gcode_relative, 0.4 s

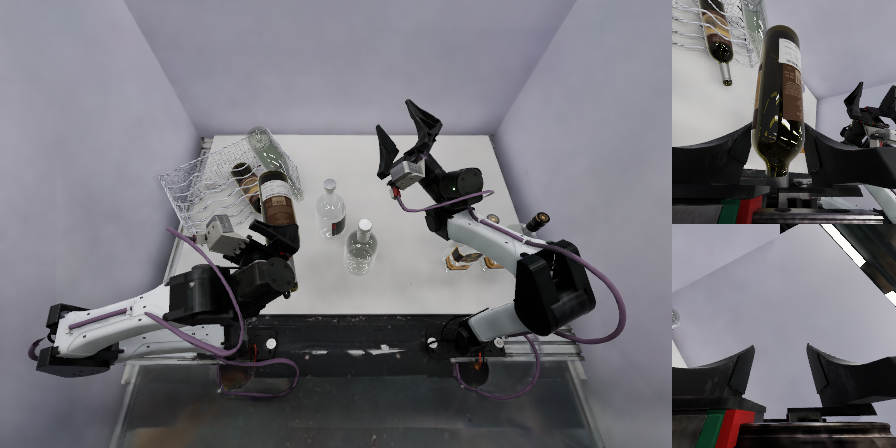R 390 -83 418, 49 69 53, -7 -58 81, 84. L 184 160 283, 96 -5 -29, 19 -65 74, 75. Camera -112 44 853, 50 -1 -87, -1 -100 0

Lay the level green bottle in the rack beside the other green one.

T1 G91 G1 X-1.7 Y-0.2 Z-0.3 A-0.1 B0.2 C0.0 S84.0
T2 G91 G1 X-0.6 Y0.9 Z-14.8 A2.7 B1.3 C-0.4 S33.3
